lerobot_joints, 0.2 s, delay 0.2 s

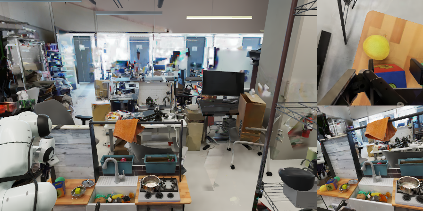R joints 26 47 2 -101 19 151 81, 575 336 246, -3 21 -98, 94 33 4, 60. Camera -423 -478 1099, 96 2 -28, 3 -100 0
{"j1.pos": 26.1, "j2.pos": 47.2, "j3.pos": 2.0, "j4.pos": -100.9, "j5.pos": 18.7, "j6.pos": 151.0, "j7.pos": 81.1, "grip.pos": 67}

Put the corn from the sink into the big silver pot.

{"j1.pos": 21.8, "j2.pos": 41.0, "j3.pos": 1.8, "j4.pos": -112.6, "j5.pos": 18.7, "j6.pos": 158.3, "j7.pos": 74.3, "grip.pos": 68}
